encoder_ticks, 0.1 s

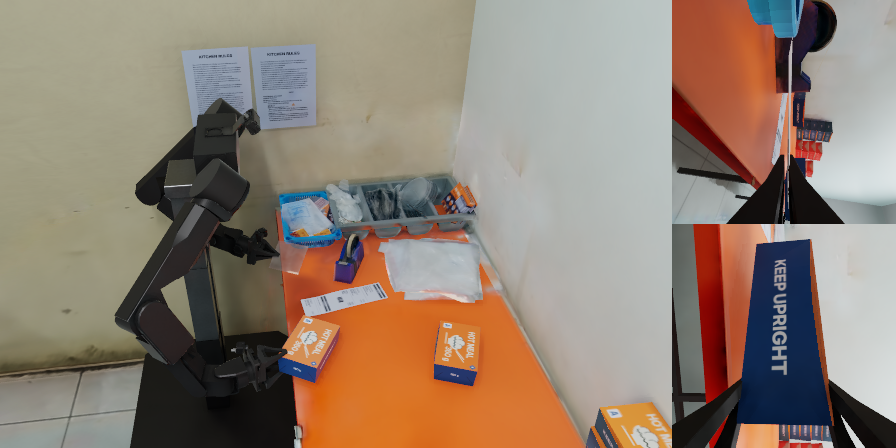R joints 47 43 11 -74 40 -64 -26, 132 -414 50, 95 32 -3, 3 0 100, 58. L joints -45 -10 -23 102 80 -25 3, 139 57 52, 89 -43 -14, 13 -5 99, 2. Camera 120 -1542 1262, 11 82 -56, 99 -14 0
2581,2534,2168,1207,2502,1325,1756,58,1536,1930,1784,3206,2960,1767,2086,2

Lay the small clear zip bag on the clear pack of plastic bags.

2601,2595,2131,1106,2513,1393,1827,52,1522,1931,1788,3423,2953,1986,2045,0
